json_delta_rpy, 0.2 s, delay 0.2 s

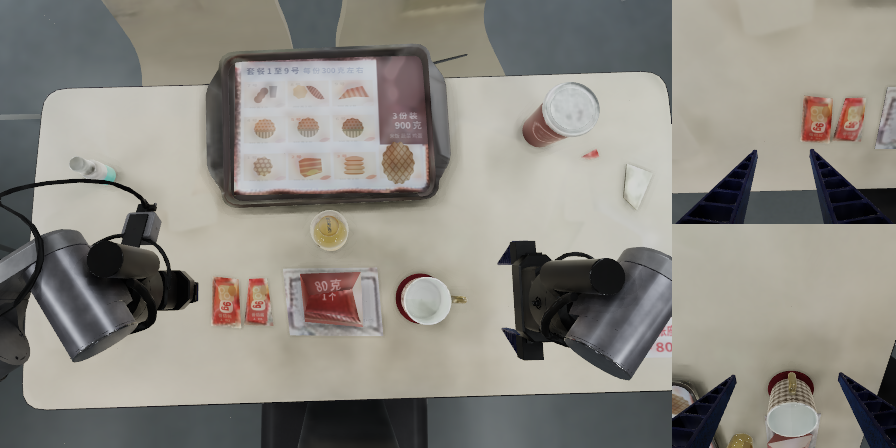R 257 -268 109, 0 1 -100, -100 -4 0, 103. L 261 263 114, -1 -1 -100, 3 -100 1, 54. Camera 299 2 860, 10 0 -100, 0 -100 0

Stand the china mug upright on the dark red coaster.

{"right": {"position": {"x": 0.0, "y": -1.7, "z": 0.0}, "rotation": {"roll": -0.1, "pitch": 0.0, "yaw": -0.1}, "grip": 1.00}, "left": {"grip": 0.51}}
